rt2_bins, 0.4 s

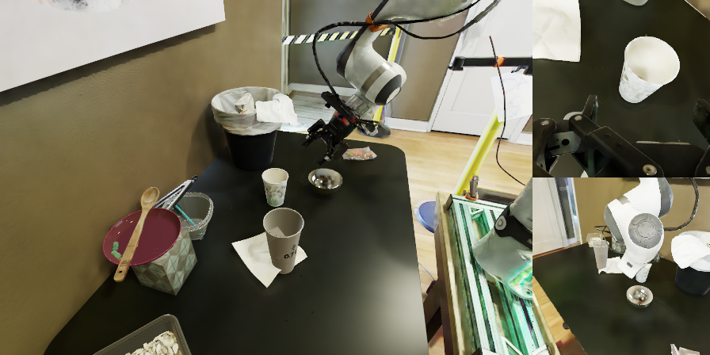R 519 -170 185, 58 46 -67, 73 -67 16, 88. Camera 351 559 652, 33 -73 -60, -92 -39 -3

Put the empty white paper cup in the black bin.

0 141 136 96 155 130 90 1
